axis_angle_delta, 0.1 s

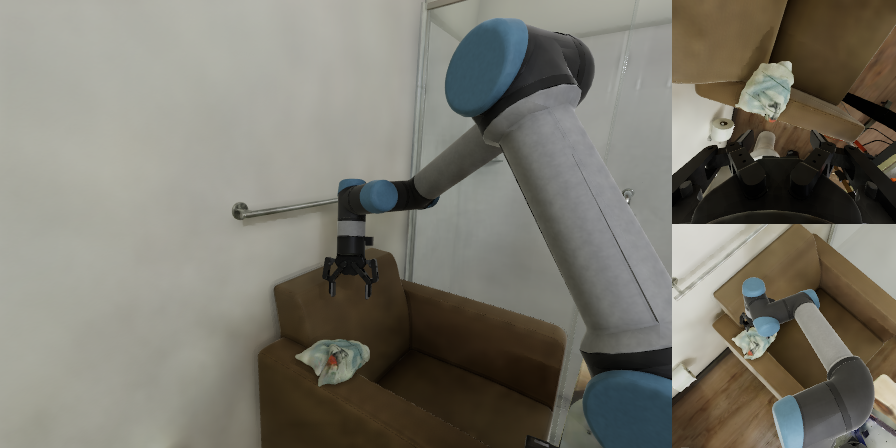R 622 -94 68, -17 22 -96, -92 -38 8, 85. Camera 150 542 448, 62 -75 -23, -77 -64 2

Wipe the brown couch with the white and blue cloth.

position: 3.2 -0.8 -10.7; rotation: 0.24 0.43 -0.87 7.4
